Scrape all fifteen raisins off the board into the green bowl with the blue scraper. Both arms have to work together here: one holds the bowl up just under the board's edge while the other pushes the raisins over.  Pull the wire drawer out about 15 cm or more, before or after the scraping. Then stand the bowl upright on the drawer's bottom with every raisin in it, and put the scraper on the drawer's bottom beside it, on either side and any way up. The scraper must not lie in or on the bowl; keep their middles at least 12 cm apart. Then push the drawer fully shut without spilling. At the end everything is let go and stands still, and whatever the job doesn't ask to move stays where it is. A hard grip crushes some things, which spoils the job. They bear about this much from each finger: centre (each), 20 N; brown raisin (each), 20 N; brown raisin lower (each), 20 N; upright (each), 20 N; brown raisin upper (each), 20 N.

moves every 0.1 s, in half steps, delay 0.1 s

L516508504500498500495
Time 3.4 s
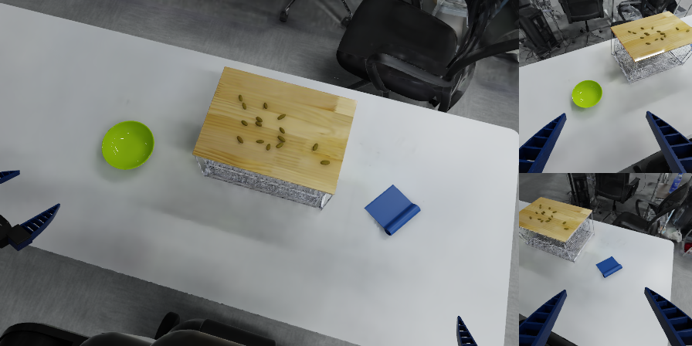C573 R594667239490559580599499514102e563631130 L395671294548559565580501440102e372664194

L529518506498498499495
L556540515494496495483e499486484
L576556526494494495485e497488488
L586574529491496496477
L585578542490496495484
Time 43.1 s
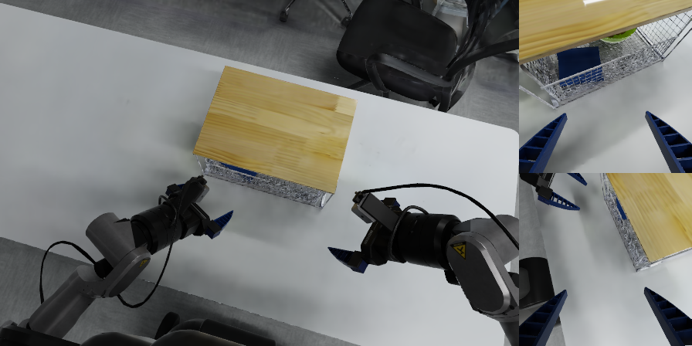C573 R543701280446581523556514582101e598640201 L473730303557567548572489431101e391688220

done
